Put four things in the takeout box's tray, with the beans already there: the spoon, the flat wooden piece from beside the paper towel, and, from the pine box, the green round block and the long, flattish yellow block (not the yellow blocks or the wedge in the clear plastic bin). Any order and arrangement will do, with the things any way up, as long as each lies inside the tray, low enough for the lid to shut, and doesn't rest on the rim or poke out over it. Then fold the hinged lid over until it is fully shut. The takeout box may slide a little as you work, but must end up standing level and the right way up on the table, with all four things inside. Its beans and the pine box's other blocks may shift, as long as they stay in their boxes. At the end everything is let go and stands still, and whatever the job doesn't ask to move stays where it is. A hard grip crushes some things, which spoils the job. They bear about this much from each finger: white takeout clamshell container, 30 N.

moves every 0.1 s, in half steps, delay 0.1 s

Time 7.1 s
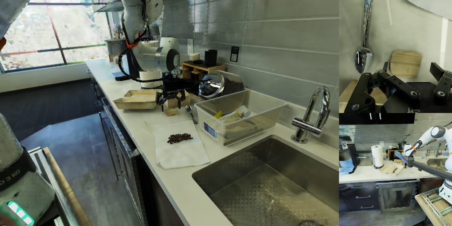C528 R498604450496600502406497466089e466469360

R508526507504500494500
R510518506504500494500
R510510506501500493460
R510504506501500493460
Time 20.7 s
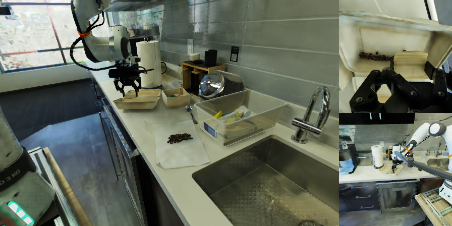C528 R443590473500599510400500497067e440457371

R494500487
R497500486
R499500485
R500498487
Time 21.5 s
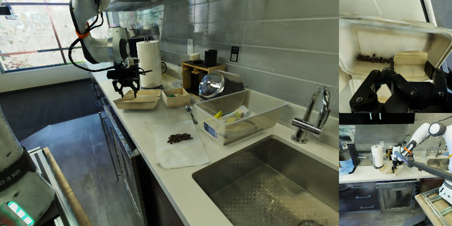C528 R442591471500599510400500497067e439457371

R503494496
R501496497
hold
hold
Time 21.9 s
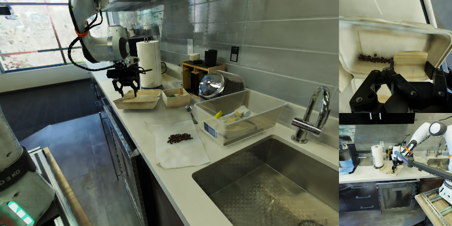C528 R442590471500599510400500497067e439456370

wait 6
R499520503500502500490
R500538504
R501556506
R502570508
R503578510
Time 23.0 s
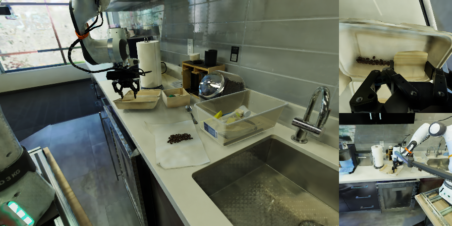C528 R442594470500600510400500498067e440458371

R504578513
R504568518
R504556522
R505538524
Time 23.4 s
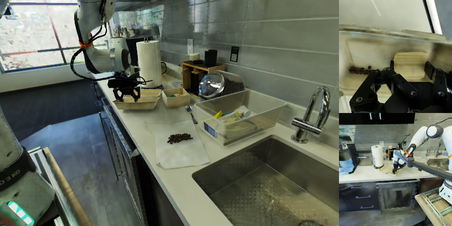C528 R441603468499600509400499498067e441462374

R507524523
R507516523502500495516
R509514522502500495516
R508514521502500495516
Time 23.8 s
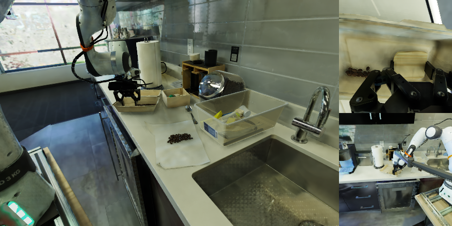C528 R441604469499600510400499498073e441464375

R507514519503500496509
R506514517
R504512512
R504508507
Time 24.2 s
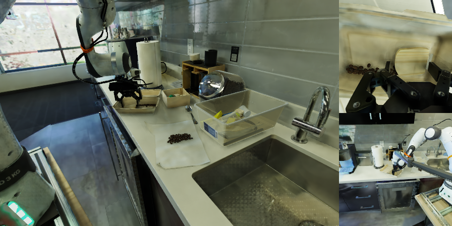C528 R442606471501599511400501498082e440465377

R502502504
hold
R499496498
R498496496
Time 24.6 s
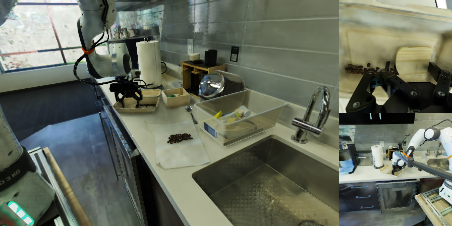C528 R442606472501599511400501498082e440466377

R501474493
R503452492
R526420480497500499500
R549394464
R569406445493496499487
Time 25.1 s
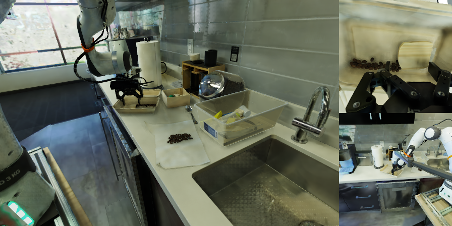C528 R447598474503599513400503499081e441462374

R580426431490494498487
R581452424488492499490
R553472431487492502500
R550482435490492503492
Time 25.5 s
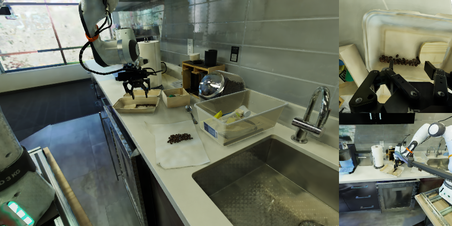C528 R460592469506599512400506498069e443458369

R554484437490490503492
R564484437490490503494
R554484442490492503500
R560484441490492503491
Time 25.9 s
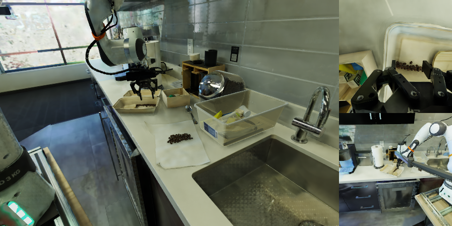C528 R472591464507599511400508496060e447457366

R562484440491492500491
R571482440491492500494
R557484445491492500500
R560484445491492500492
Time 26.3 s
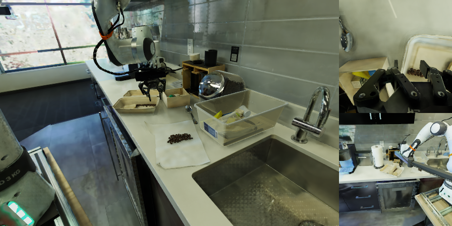C528 R482591460509599510401509494052e450457364

R563484446491492500492
R573482445491490500493
R562484454491492500500
R566484454491492500491
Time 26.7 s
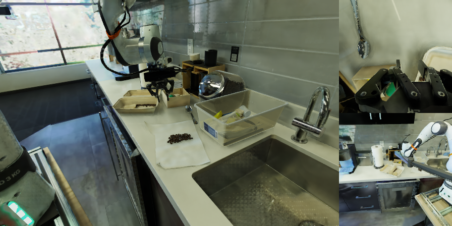C528 R494590454511599509401511492043e453456361

R569484454491492500491
R577484453491490500494
R564486459492492502500
R565492461492490502489
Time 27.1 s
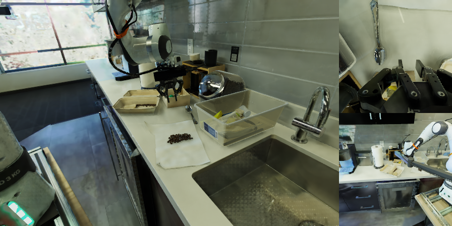C528 R504589450513599508401513491035e455457359

R563498464492490502489
R559502466491490500492
R555506471492492502500
R542506477492492502500
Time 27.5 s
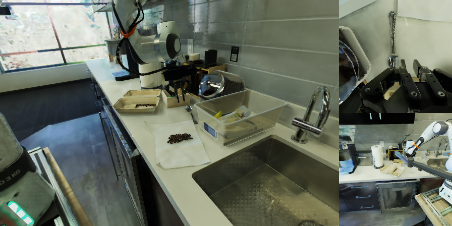C528 R514588446515599507402515489024e458457358

R533512481493492504500
R525514483493494504500
R520516486495494503500
R518516487496494504500
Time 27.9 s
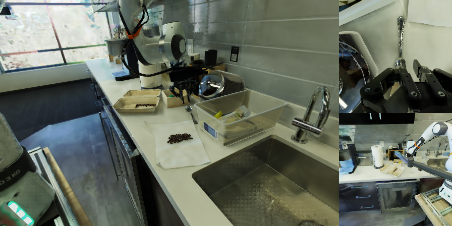C528 R519590444515599506402516488024e459459358

R516516487496494504500
R518514487496494504500
R519514488496494504500
R514512488496494504500
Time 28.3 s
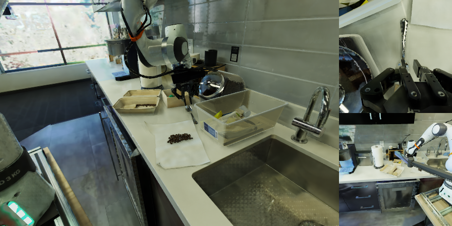C528 R521592443515599505402515488024e461460358

R509508491496494504500
R504506491496494504500
R501504493496494504500
R501502493496494504500
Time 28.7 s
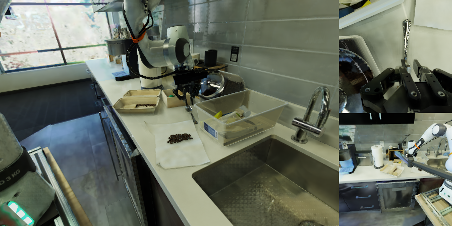C528 R522593443515599505402515488024e462461358

R500502491496494504500
R499500494
R498500496
R496500500
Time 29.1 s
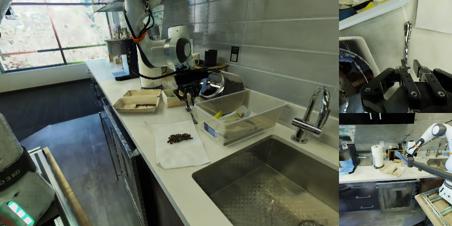C528 R523593442514599504402515485024e462462358

R493500504
R493500504
R495500503
hold
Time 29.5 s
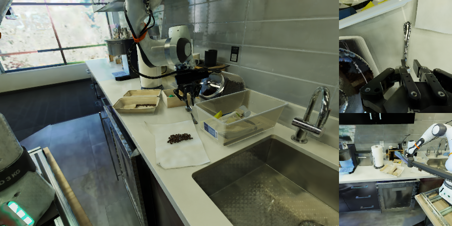C528 R522593442513599504402513484024e462462358

hold
hold
hold
R508518503501500497500
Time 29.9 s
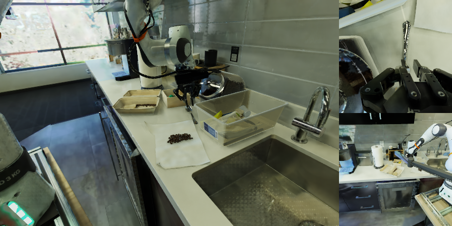C528 R522593442512599504402513485024e463463358

R514536506
R513552504
R514564502
R515548504
R514530506502498495500
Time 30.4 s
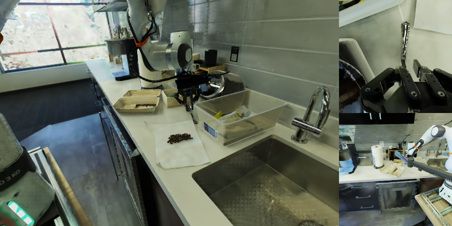C528 R522601441510599503402510486024e465466359

R514512511503498492500
R514500511503498492500
R513506509503498492500
R513516507503498492500
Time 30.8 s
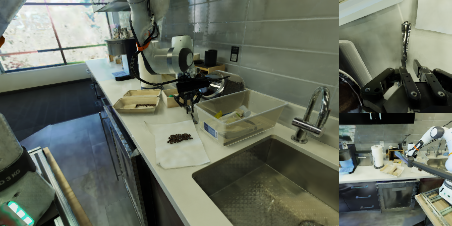C528 R522602442510599503402511486024e465468360

R512524505501498493500
R512530505501498493500
R514524506501498493500
R514518506503498492500
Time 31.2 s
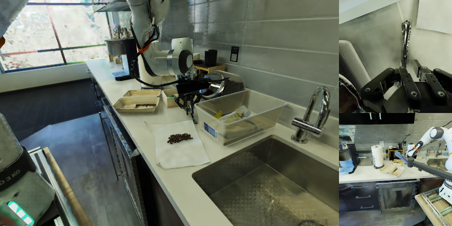C528 R522604442510599503402511485024e466469361

R514510506503498492476
R512504505503498492476
R509502504501498493480
R509502504501498493490
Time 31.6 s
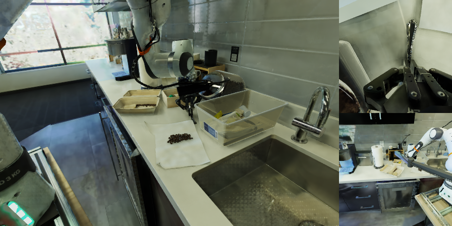C528 R523605442512599504402512484007e466470361

R506502504502500495493
R504502503501502497494
R502502499501502497494
hold
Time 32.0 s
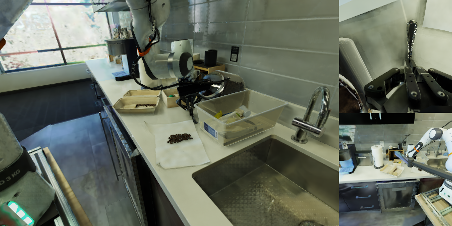C528 R524605443514599504402514484007e466470362

hold
hold
R496502497
R490478494499502503494
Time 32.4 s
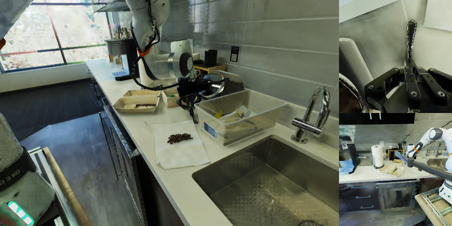C528 R524605443514599504402515484007e465470362

R484454490
R467418492
R450386494
R435386495498512505494
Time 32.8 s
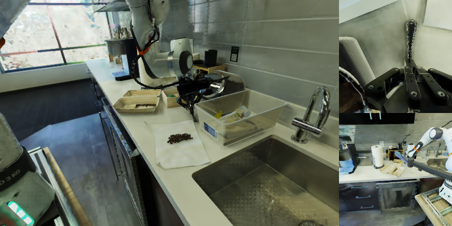C528 R523601444515599505402515485007e464467361

R432392494497524508494
R423420489496538511494
R418444487497546513494
R411464488498550514494
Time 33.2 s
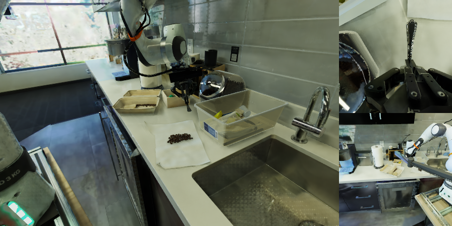C528 R516589447515599505401515500007e459460360

R411472488498552514494
R410478489498554514494
R411480491497554513494
R409480492497554513494
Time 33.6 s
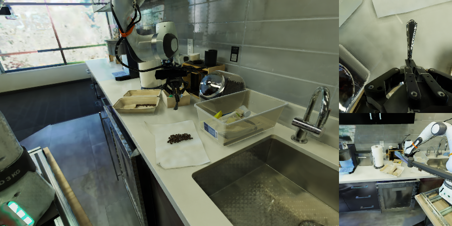C528 R505589450511599505404509526007e454457361

R409480492497554513494
R409480492497554513494
R409480492497554513494
R409480492497554513494
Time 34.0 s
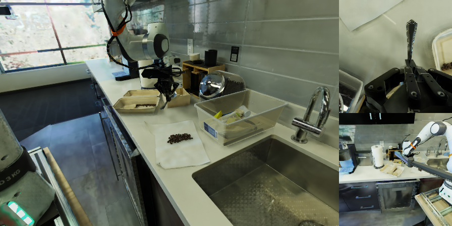C528 R494589454508600504414504551007e449456364

R410480494497554513494
R411480493499554512494
R411480493499554512494
R411482493499554512494
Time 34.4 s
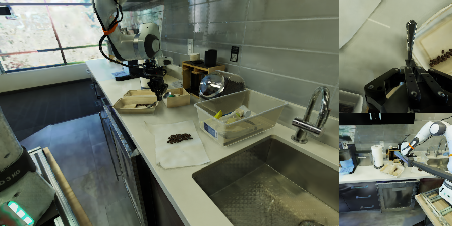C528 R482590457505600504430500572007e445455366

R412482495500554513494
R413482496502554513494
R419484498502554513494
R423486498503554510494
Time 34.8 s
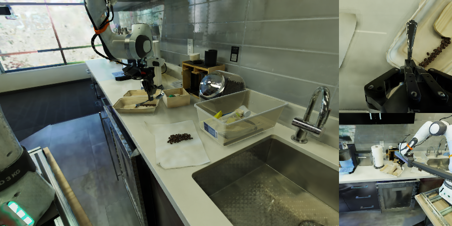C528 R470590459501600505452497588007e440454367

R428488498503554510494
R435490495503552510494
R441490494504550512494
R458488487503538510494
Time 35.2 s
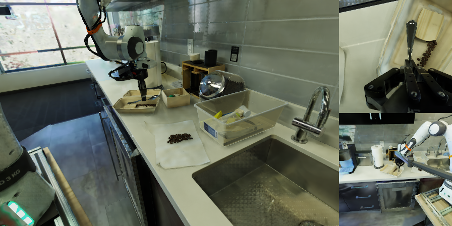C528 R461591462499600507479493598007e436454369

R466492486501524506494
R472494485500512504494
R472496485500506504494
R471498487500504504494
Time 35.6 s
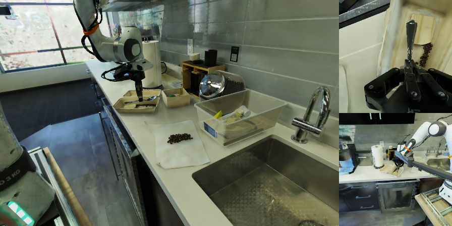C528 R458592462499600507486493599007e435454370

R472500489
R472502489
R473506491
R478504491
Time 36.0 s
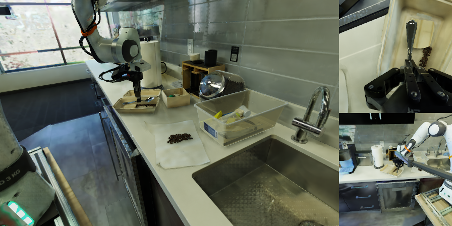C528 R456593462499600508486492599007e434454370

R484502490
R488500490
R490498489
R488496490
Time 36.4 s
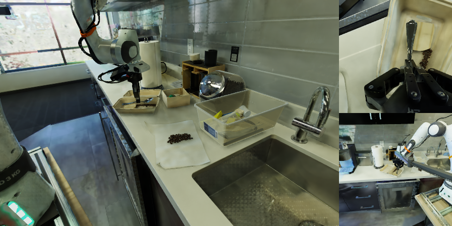C528 R455593462499600508487492599007e434454371

R488496490
R489496492
R492494493
R495494494
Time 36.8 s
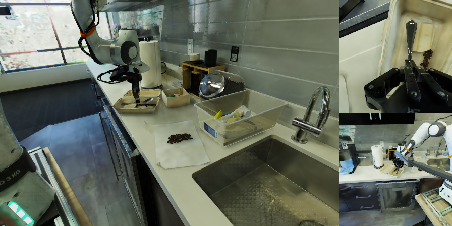C528 R454594462498600507489493599007e433454370

R497492495
R498492496
R498492496
R499494498
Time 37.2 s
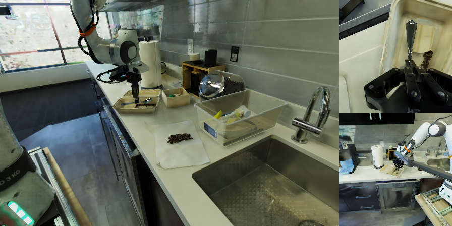C528 R454593461497600507488492599007e433453370

hold
hold
hold
hold
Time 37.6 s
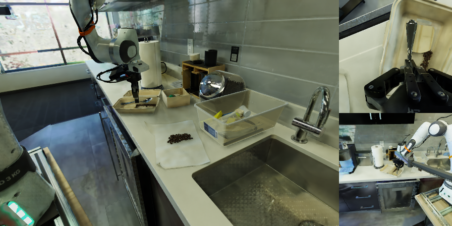C528 R454593461497600507487492599007e433453370

R502520504
R502536508
R502552508
R504566512
R505566515
R507560519
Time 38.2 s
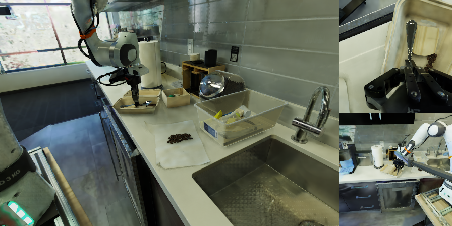C528 R453598459497600506487493599007e434455372

R508544521
R510528524
R513518525504500498521
R512514523504500498521
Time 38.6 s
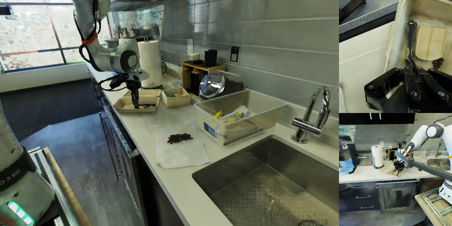C528 R453602459497600506487493599008e434458373

R512514523504500498519
R511514521502500499509
R509514518
R504512513
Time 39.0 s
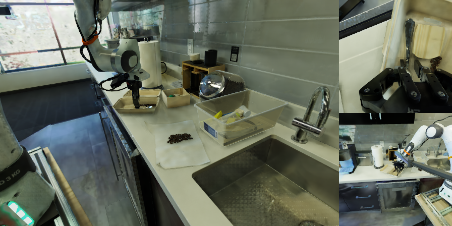C528 R454603461497600508487492599027e435459374

R502510508
R500504504
hold
R499496498
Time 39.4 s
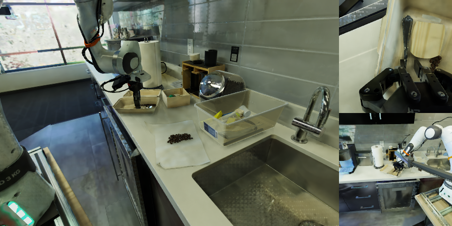C528 R454604462497600508487492599027e435461375

R498496496
R504474496500490500500
R507452496502482499500
R526436503502470499500
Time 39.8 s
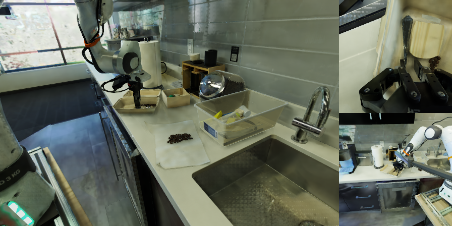C528 R454603463497600508484491598027e435460375

R540424504502462499500
R552430505500454500500
R555442506501450502500
R561454510500448500506
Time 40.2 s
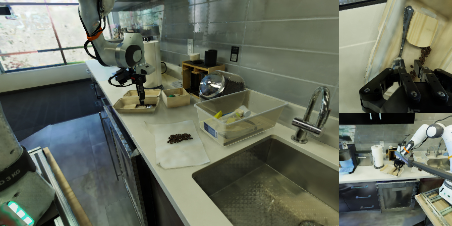C528 R463594467496599512461488591028e439458372

R563464515500446500506
R571470521498446501506
R574476528498446501500
R580482534500446500500
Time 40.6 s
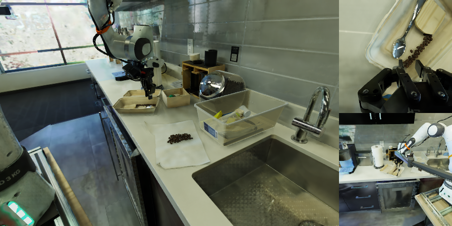C528 R472589470495599512441487580035e444459370

R582486539501446502500
R582488539501446502500
R583488541501446502500
R580490540503446501506
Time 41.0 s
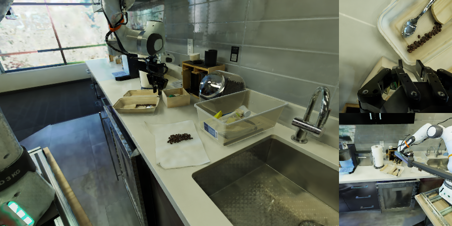C528 R484586475492599513422486560035e450464370

R573492539503448501506
R555496529501462502500
R547498526500464500500
R540498522500464500500
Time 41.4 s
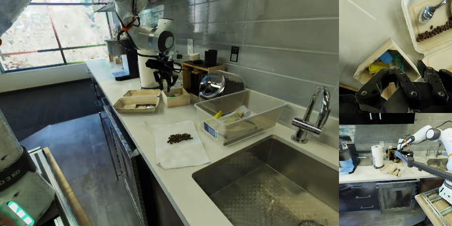C528 R493585480490599513409485539041e456472372

R536498518500466500500
R534502514498474501500
R530506512498480501500
R527508509498486501500
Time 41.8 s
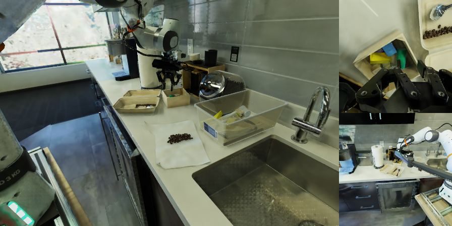C528 R496586482488599512405485527041e457476373

R524510508498488501500
R523510506498490501500
R523508506498490501500
R522506504498492501500
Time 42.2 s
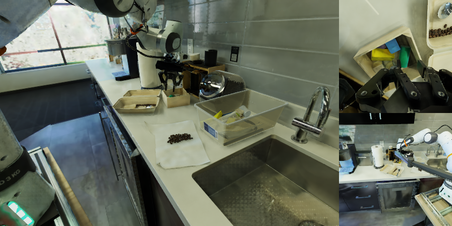C528 R499588484488598512403485521041e458481374

R519502502498494501500
R515498499
R512496496
R511494495
